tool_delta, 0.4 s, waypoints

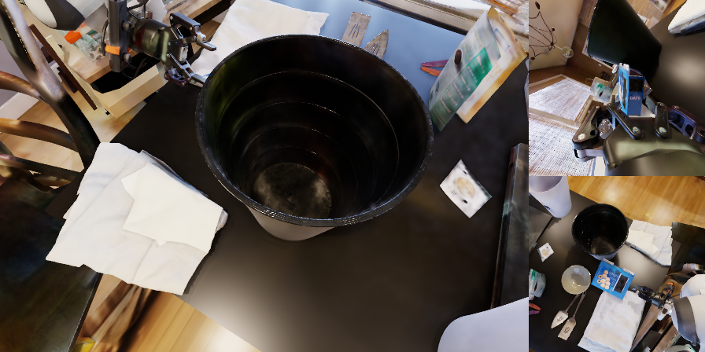R -109 438 481, 88 7 -48, -28 88 -38, 67. Camera 537, 1 89 45, 100 -2 0

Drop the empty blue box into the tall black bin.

R497512509500498497501
